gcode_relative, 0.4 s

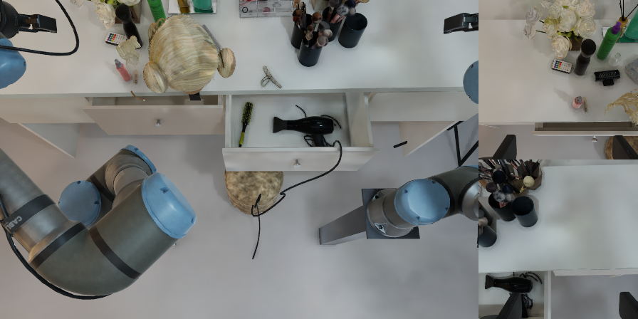R 377 -513 419, 45 -2 -89, -2 -100 2, 88. L 381 506 437, 50 -1 -87, -1 -100 0, 87. Camera -160 16 1117, 30 1 -95, 0 -100 -1

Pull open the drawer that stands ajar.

T2 G91 G1 X1.9 Y4.9 Z-38.5 A3.1 B0.0 C-7.6 S82.6
